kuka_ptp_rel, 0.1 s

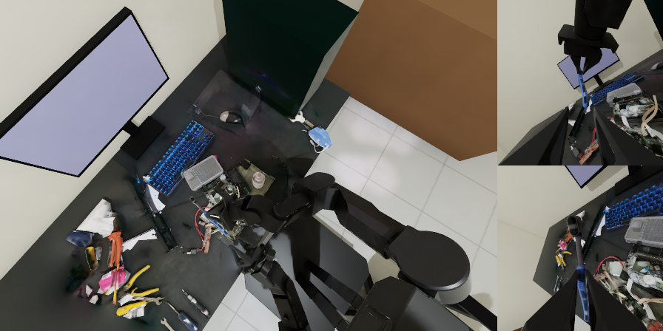R joints -41 10 47 -111 -65 -60 46, 483 40 250, 62 60 -50, 18 -73 -65, 12. L joints -12 -1 -31 110 -49 24 -14, 364 63 194, 97 -3 24, 11 -82 -56, 37. Camera 381 -26 961, 15 -19 -97, -78 -63 0

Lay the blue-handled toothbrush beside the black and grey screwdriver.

R: PTP_REL {A1 -0.01, A2 0.00, A3 -0.01, A4 0.03, A5 -0.02, A6 0.06, A7 -0.05}
R: GRIP(0.0)
L: PTP_REL {A1 0.00, A2 -0.03, A3 0.00, A4 0.00, A5 -0.09, A6 0.01, A7 0.00}
L: GRIP(38.1)
